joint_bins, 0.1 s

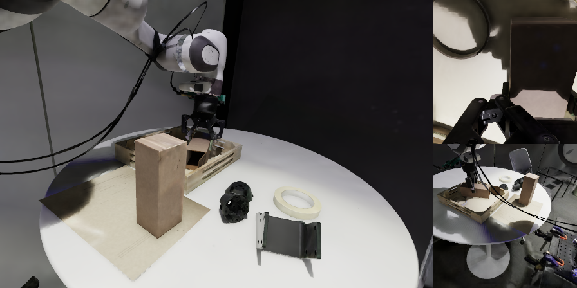R joints 8 52 -14 -59 8 102 152, 736 -15 43, -14 -6 -99, 43 -90 -1, 62. Camera 181 -375 313, 82 45 -36, 51 -85 12

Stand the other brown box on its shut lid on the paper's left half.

128 128 128 128 129 128 128 67
